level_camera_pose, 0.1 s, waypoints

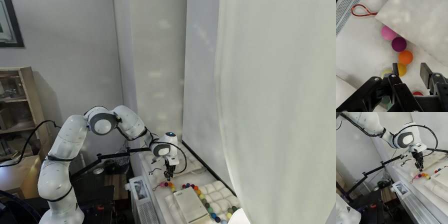R 15 818 882, 0 100 -1, 49 1 87, 36. Camera 896, 0 34 94, 100 0 0
R504705470500600499549501587036

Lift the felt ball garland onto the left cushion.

R503705470500600500549500587037
